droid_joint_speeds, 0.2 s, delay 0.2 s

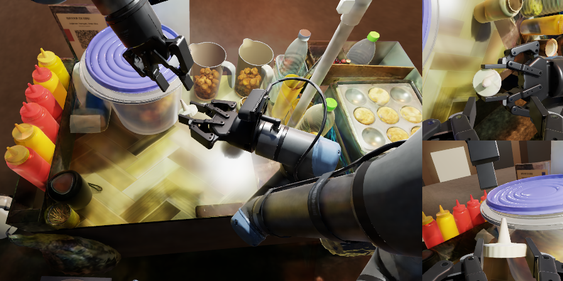R joints -45 -113 -141 64 109 6, 410 52 248, 42 90 -16, 88 -44 -17, 45. L joints -86 -86 -97 -101 63 28, 418 76 327, -19 -47 -86, -31 -81 50, 59. Camera 56 24 743, 50 -4 -87, 2 -100 6

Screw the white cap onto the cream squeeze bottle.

[0.02, 0.04, -0.02, -0.10, -0.04, 0.07, 0.94, 0.00, 0.00, 0.00, 0.00, 0.00, 0.00, 0.32]
